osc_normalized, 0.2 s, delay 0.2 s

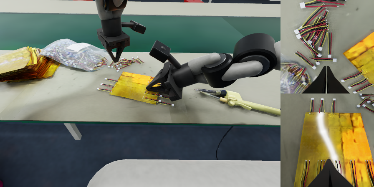R 366 27 14, 21 76 -62, 97 -26 0, 0. L 481 142 42, 1 1 -100, -84 -54 -1, 1. Base. Camera 62 59 302, 70 0 -72, 1 -100 1

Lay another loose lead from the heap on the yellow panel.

[0.000, 0.000, 0.000, 0.000, 0.000, 0.000, 1.00, 0.006, -0.011, -0.018, -0.006, 0.002, 0.001, 0.76, 0.000, 0.000, 0.000]
